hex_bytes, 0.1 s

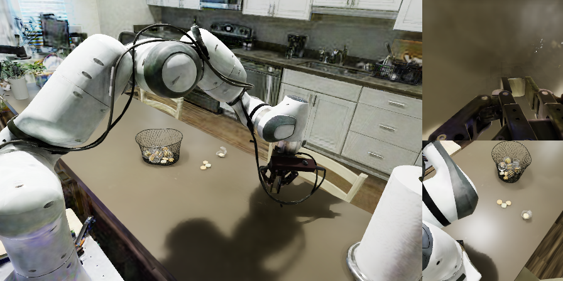R 259 594 761, -3 100 0, -100 -3 3, 23. Camera 625, 2 47 88, 100 -5 0

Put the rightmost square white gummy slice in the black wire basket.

7EF82C79F800800800FFF
